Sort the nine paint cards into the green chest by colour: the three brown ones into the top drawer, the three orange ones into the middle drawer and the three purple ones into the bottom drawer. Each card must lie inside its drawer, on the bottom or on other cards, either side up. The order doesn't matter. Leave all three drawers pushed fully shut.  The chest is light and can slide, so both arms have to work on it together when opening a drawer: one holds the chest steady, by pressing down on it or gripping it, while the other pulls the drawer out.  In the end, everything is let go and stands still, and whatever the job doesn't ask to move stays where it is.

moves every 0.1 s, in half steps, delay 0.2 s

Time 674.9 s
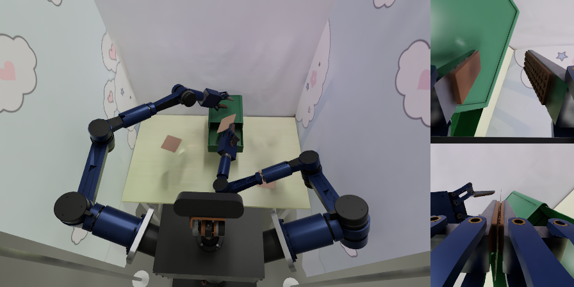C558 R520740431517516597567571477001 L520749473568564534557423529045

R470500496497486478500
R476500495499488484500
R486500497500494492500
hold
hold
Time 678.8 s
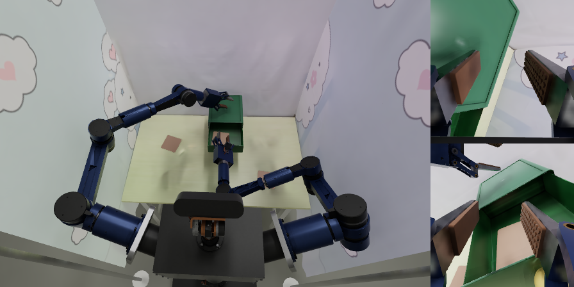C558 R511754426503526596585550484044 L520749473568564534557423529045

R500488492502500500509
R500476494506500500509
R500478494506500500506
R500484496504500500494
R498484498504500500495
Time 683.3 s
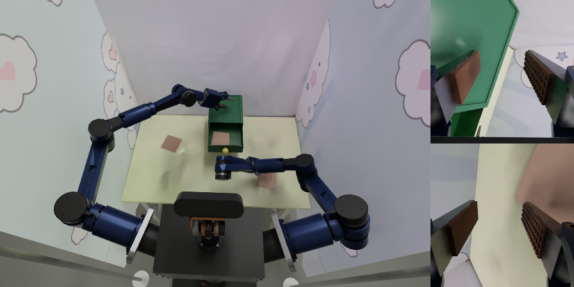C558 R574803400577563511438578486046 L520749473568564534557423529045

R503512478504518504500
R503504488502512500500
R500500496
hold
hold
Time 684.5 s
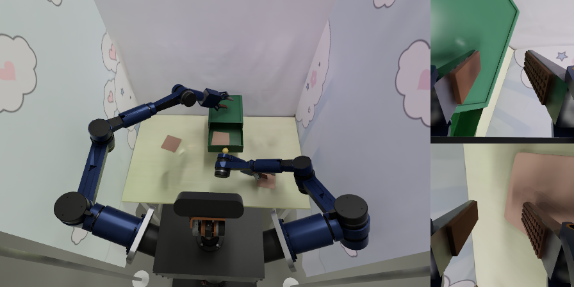C558 R575809394576564500436576501046 L520749473568564534557423529045

R500514498
R500512498
R500510500
R500506500
R501502488
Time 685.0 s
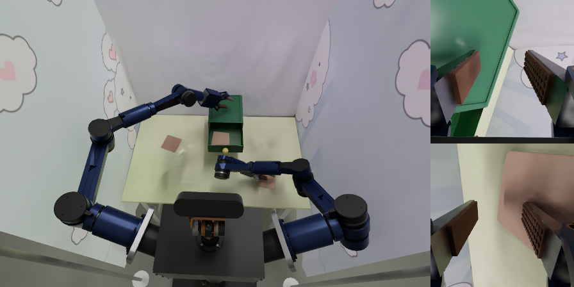C558 R575812394577564500436577501046 L520749473568564534557423529045

R505500476
R503502484
R503502486
R505500476
R503500484
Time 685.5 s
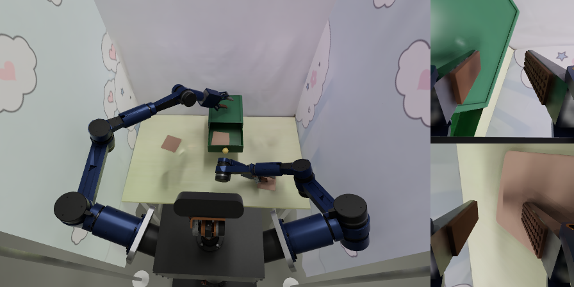C558 R576812391577564501436577501046 L520749473568564534557423529045

R503500484
R505500476
R507502474
R507500474
R503500484
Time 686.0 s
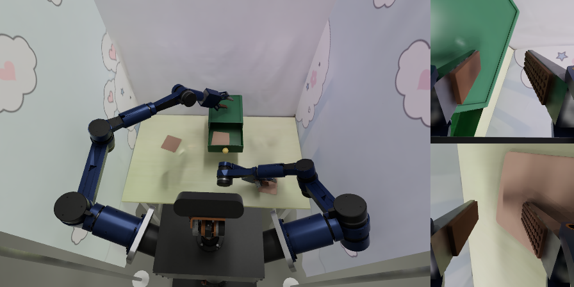C558 R577812385577564501436577501045 L520749473568564534557423529045

R503502484
R505500476
R507500474
R506500472498502500500
R503500482
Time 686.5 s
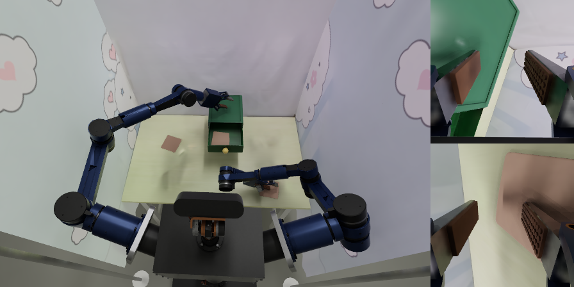C558 R578812379577564501436577501045 L520749473568564534557423529045

R503502484500504500500
R505500476
R505500474500504500500
R505502474500506500500
R503500484
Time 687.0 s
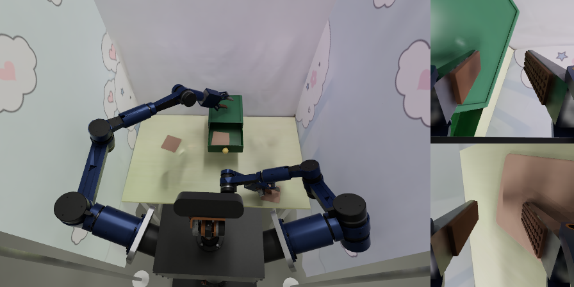C558 R579812373577564498436577503045 L520749473568564534557423529045

R503500482
R505500474500504502500
R504500472500506502500
R507500474500504500500
R503500484
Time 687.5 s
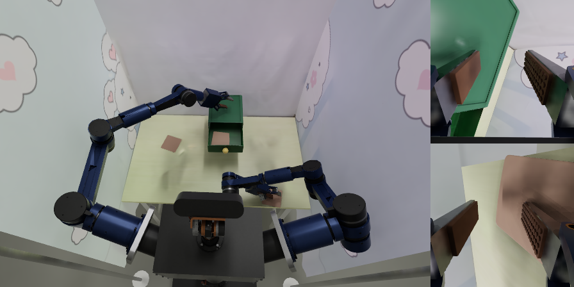C558 R580812367576565495435576506045 L520749473568564534557423529045

R503502484498502500500
R505500478
R505500478
R503502480
R503500484500502500500
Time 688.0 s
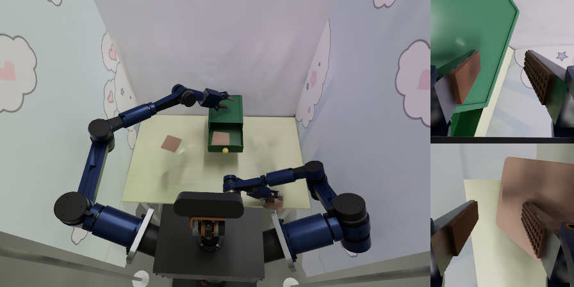C558 R581813361576565493436576507045 L520749473568564534557423529045

R503500486
R502500494
hold
R500496500
R500494500
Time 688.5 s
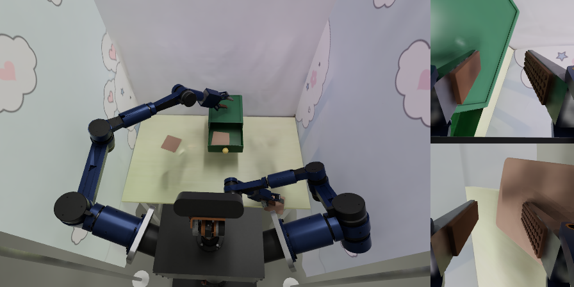C558 R582813358576565493436576507045 L520749473568564534557423529045

R500484500
R500474500
R500472502
R500474502
R500480502
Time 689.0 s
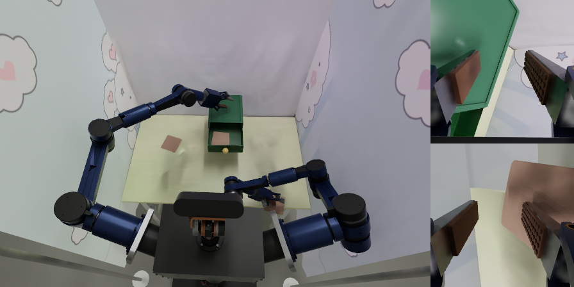C558 R582809357576565492435576507045 L520749473568564534557423529045

R500492500
hold
hold
hold
R496502502
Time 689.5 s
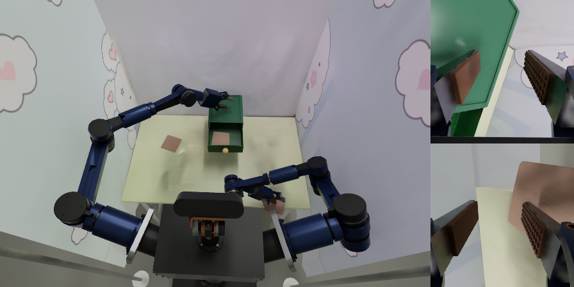C558 R582806357576565492435576507045 L520749473568564534557423529045

R484506503500498496500
R470512504500498492500
R456516500500496492500
R448514495499494490500
R445512487499494488500
R443506481499496486500
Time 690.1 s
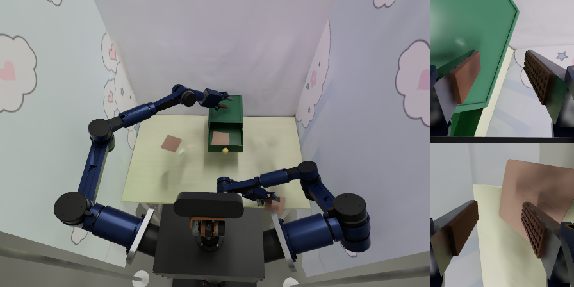C558 R575808358580560494440580506045 L520749473568564534557423529045

R444500473499496486500
R450496469497494488500
R460492470497496490500
R471490476500498492500
R483492483
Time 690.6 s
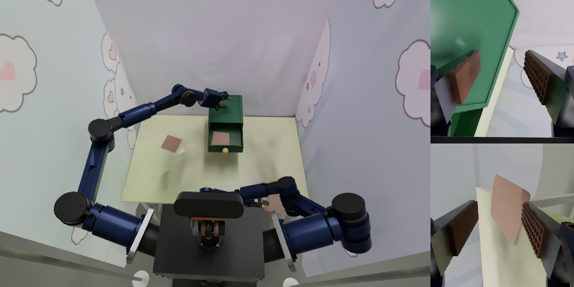C558 R562808353587550497450587503045 L520749473568564534557423529045

R494498492
hold
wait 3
R500512498
R502524500
R502526498
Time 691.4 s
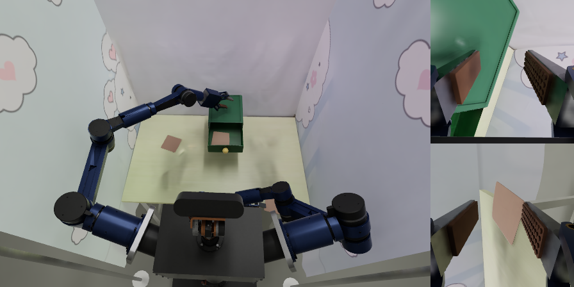C558 R559807350588547498453588502045 L520749473568564534557423529045

R502526498
R500528498
R500528498
R502526498
R502516498
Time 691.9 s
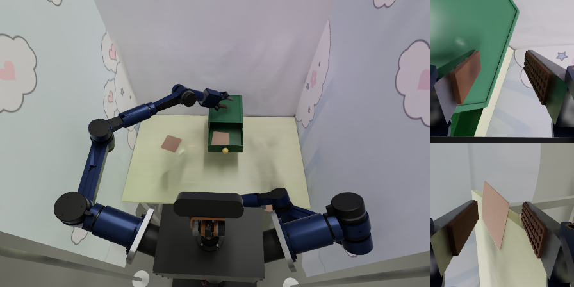C558 R559815351588547498453588502045 L520749473568564534557423529045

R510512497
R518516499
R524510499
R526502499
R530500500
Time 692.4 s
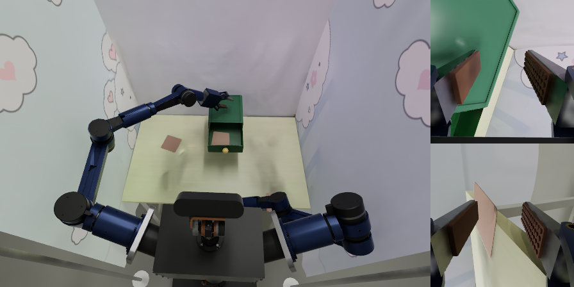C558 R562819350588547498453588502045 L520749473568564534557423529045

R530500500
R530500500
R522500501
R518500501
R518500499
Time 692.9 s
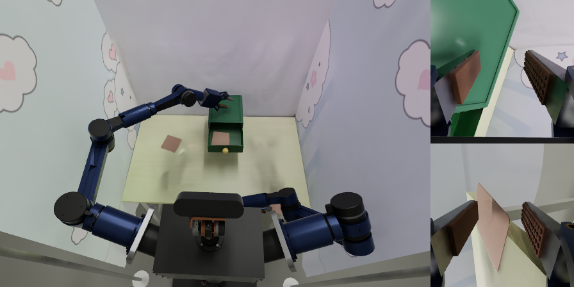C558 R569819350588547498453588502045 L520749473568564534557423529045

R510496499500500498495
R502492500500500498495
R500488500500500500489
R502484502500500500489
R504480502500500500489
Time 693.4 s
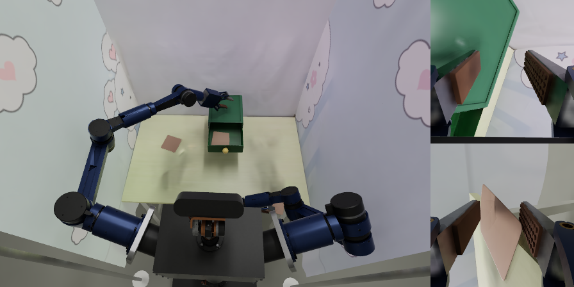C558 R571818350589546498454589502039 L520749473568564534557423529045

R504476500500500500489
R506476502500500500489
R508478502500500500489
R510476501500500500490
R510476501500500500491
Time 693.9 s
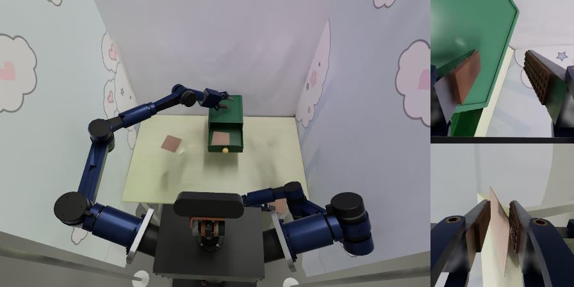C558 R573812349588547498454589502018 L520749473568564534557423529045

R506476504500500500493
R502474502500500500495
R500472502
R500472502
R500474502
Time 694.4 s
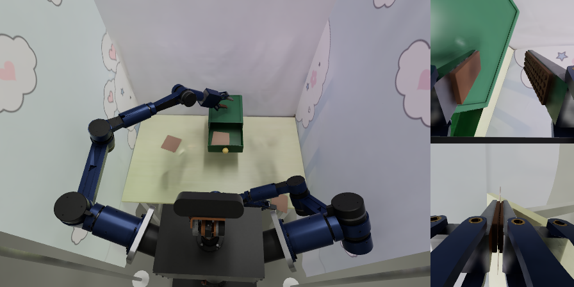C558 R574805349589546497454589502001 L520749473568564534557423529045

R500486502
hold
hold
hold
hold
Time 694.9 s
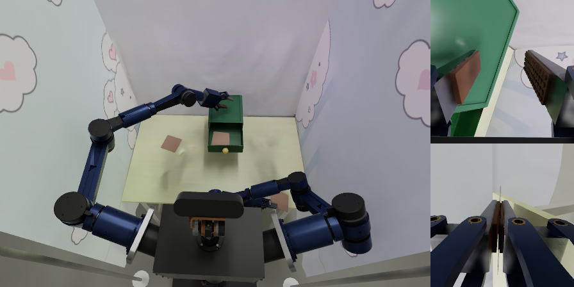C558 R574801350589546497454589502001 L520749473568564534557423529045

R500498506500498502500
R499498522500494502500
R498496542502486502500
R495490560502480504500
R492484577502476504500
R489474591506472502500
R486464601506468500500
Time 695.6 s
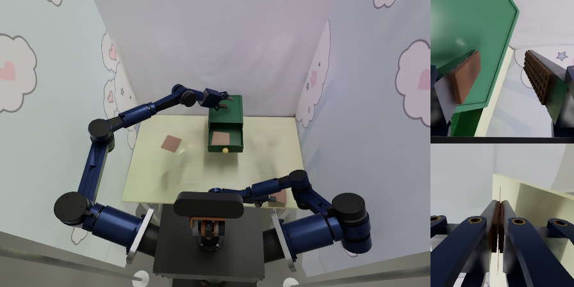C558 R573799361587548509452587496001 L520749473568564534557423529045

R482454609506464498500
R480442611508462496500
R476428612510460491500
R472416608511462487500
R470406600511464483500
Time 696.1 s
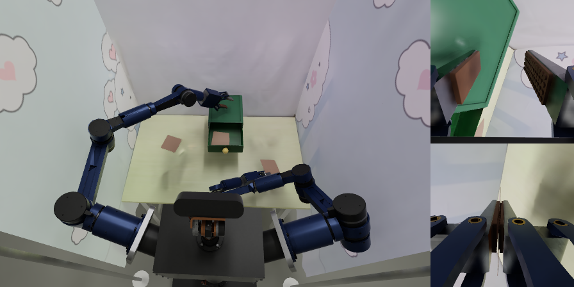C558 R568787390579545541457589485001 L520749473568564534557423529045

R469396590513464481500
R470390578515468479500
R470388566515472477500
R471390554515474477500
R474396541517478477500
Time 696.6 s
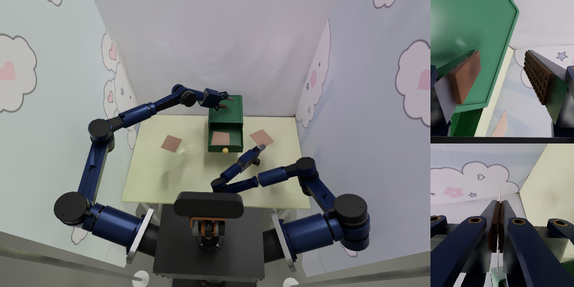C558 R560759415567525570480597484001 L520749473568564534557423529045

R480406529515484479500
R483418519511488483500
R485432513511490485500
R490450507509494489500
R496474502504498494500
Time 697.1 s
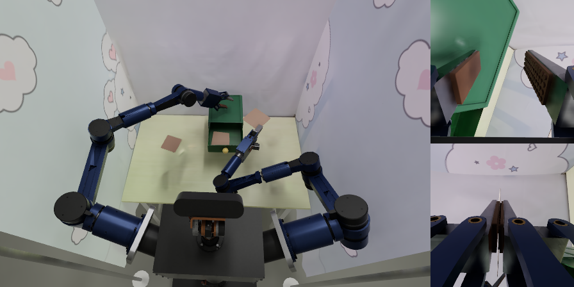C558 R553733424556503583502600495001 L520749473568564534557423529045

R498492502
hold
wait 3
R496500500498498498500
R488504507494494492500
R477510513487488487500
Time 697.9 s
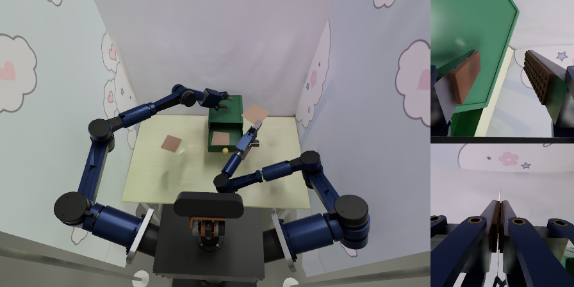C558 R552728424554498584507600498001 L520749473568564534557423529045

R465516516481484481500
R455518519476480473500
R447520517476476469500
R441520515476474467500
R437522514476470463500
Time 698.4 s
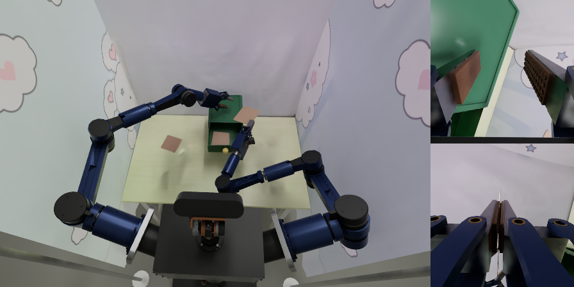C558 R542732429541504591527595484001 L520749473568564534557423529045

R432522508478468461500
R432522504480468461500
R434520498484470463500
R440516495488472467500
R445514491490472470500
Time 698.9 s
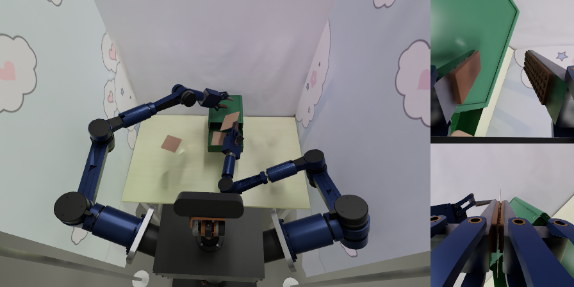C558 R524738431516514598566573479001 L520749473568564534557423529045

R457510490493478476500
R468508494495484482500
R482504497497490490500
R496500498
hold
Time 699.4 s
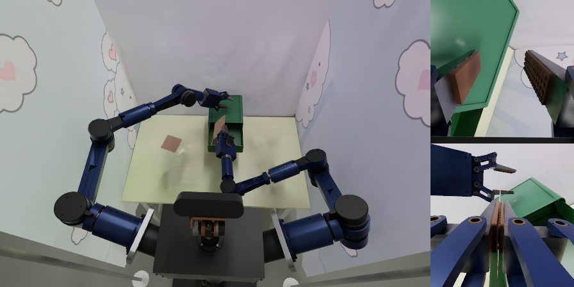C558 R512741429499519598584554491001 L520749473568564534557423529045

hold
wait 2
R500512504
R500524506498502500500
R502528506496504500500
R500528506496504502500
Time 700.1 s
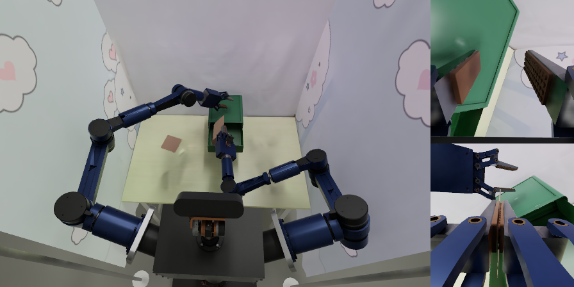C558 R511742429498520598584553491001 L520749473568564534557423529045

R500528506496504502500
R500528504494502500500
R500528504494500500500
R500526506494500500500
R500528506494500500500
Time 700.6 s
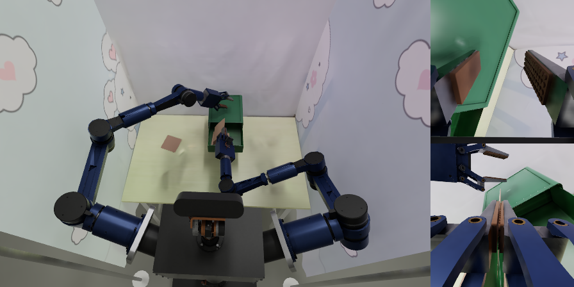C558 R511750431500524597584553487001 L520749473568564534557423529045

R500516504
R502512502
R500516502
R500510502498500500540
R500502500498500500540
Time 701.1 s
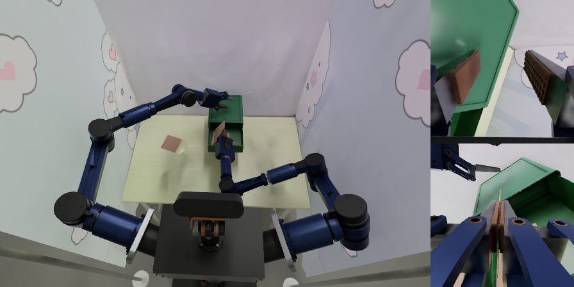C558 R512755432500527596584553485001 L520749473568564534557423529045

R500500500500500500533
R500500500500500500514
R500500500500500500505
hold
hold
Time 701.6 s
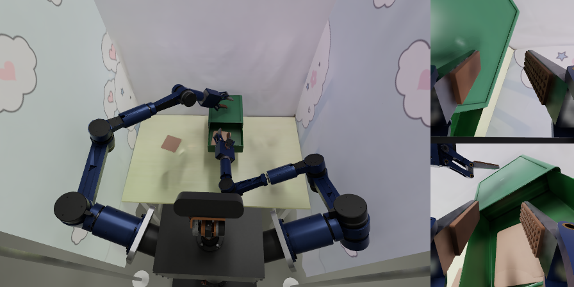C558 R512756432500528596584552484043 L520749473568564534557423529045

hold
R499498490
R501496484
R499496482
R499496482
R499496488
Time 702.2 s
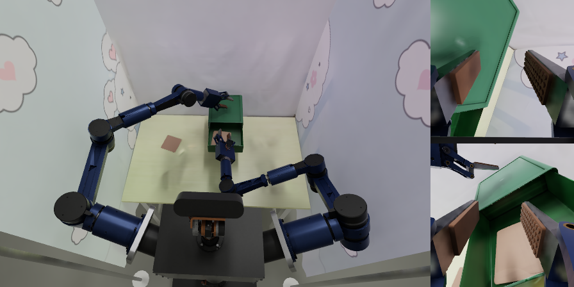C558 R512756430500528596584553484044 L520749473568564534557423529045

R499498490
R499496488
R499496488
R498500494
R500488496504500500509
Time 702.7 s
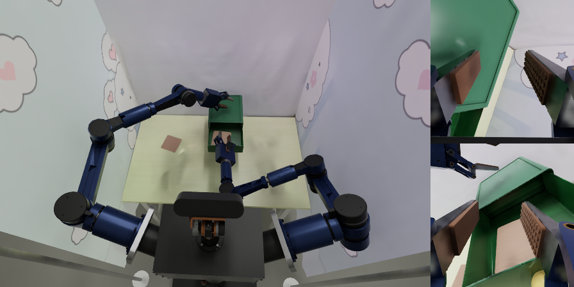C558 R512755427500528596584553484044 L520749473568564534557423529045

R500476494506500500509
R498478494506500500506
R500484496504500500494
R500486496504500500495
R500490498502500500495
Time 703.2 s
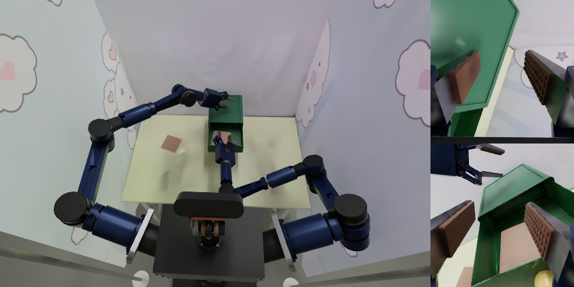C558 R512751425501524597584553486051 L520749473568564534557423529045

hold
hold
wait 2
R528504506506512496500
R593514509517540485500
R629522487525558479500
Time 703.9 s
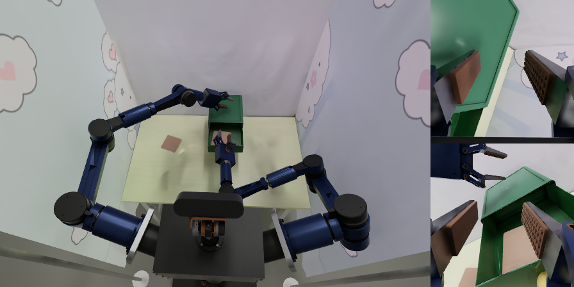C558 R513749425503522598584553486046 L520749473568564534557423529045

R597518471519546483500
R537512482506518492500
R504504496
hold
hold
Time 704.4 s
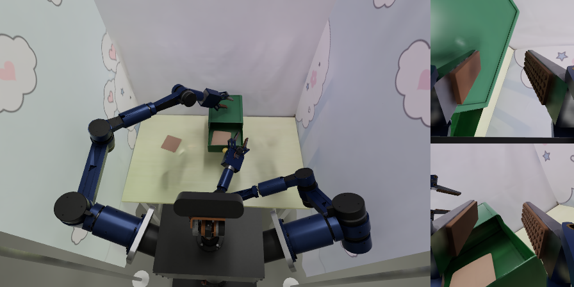C558 R534752423536506593582546465046 L520749473568564534557423529045

hold
R520506497502506498500
R573520484509524487500
R632536457517542477500
R662546417520550467500
R663544379524552459500
R642538352524548455500
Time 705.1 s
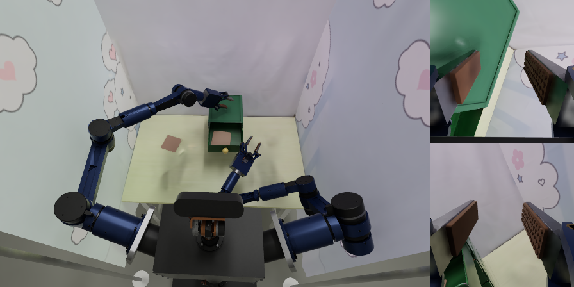C558 R555756416557490582578540451046 L520749473568564534557423529045

R606526346522538455500
R567516368516526463500
R535510418509514475500
R512506471504504492500
R502502494
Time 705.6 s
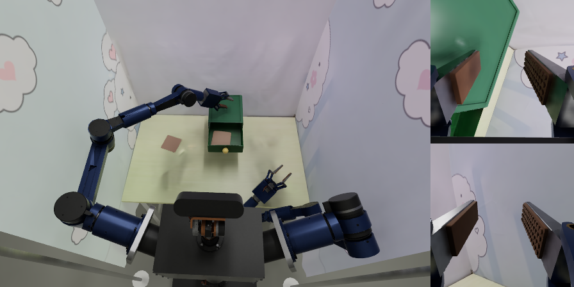C558 R585763380570452553568524431046 L520749473568564534557423529045

hold
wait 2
L496502502504502504500
L483506511515508513500
L467512522526516527500
L452514535534520536500
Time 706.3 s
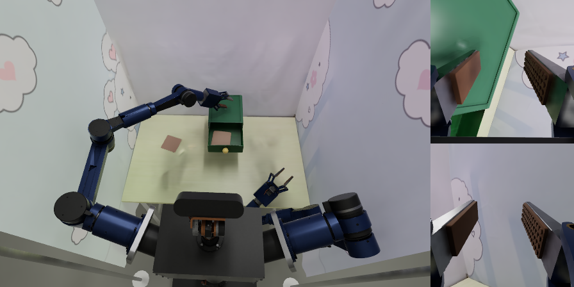C558 R586763378569450551568523431046 L519750474567565535560424525045

L440512545541524544500
L433506552543526550500
L429496556545526552500
L431486558543524552500
L433478558539520548500
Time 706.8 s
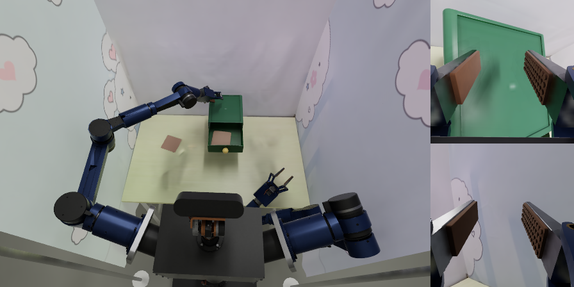C558 R586763378569450551568523431046 L503752485548574548587454485045

L445476547532516542500
L460478534524512533500
L477486521513508519500
L492494506504502506500
hold
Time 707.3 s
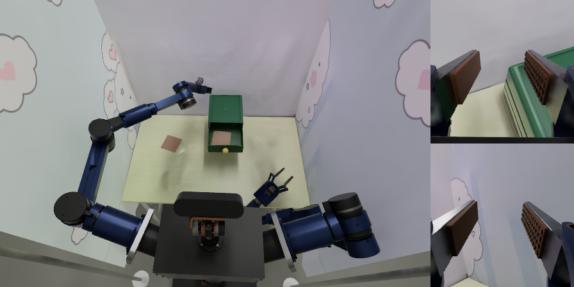C558 R586763378569449551568523431046 L488747498528572564592498462045

hold
hold
hold
L486524497498500508500
L449588483496500528500
L404654461493502552500
